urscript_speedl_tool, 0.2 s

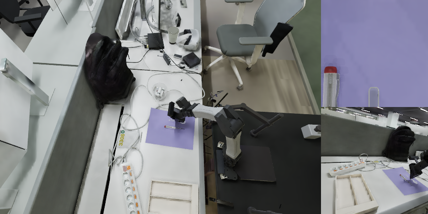R 119 1127 468, -53 84 8, 16 1 99, 9. Camera 1155, 0 89 45, 100 0 0

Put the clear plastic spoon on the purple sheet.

speedl(in_tool([-0.016, 0.000, 0.021, 0.01, 0.01, -0.01]), a=5)
rq_move(255)
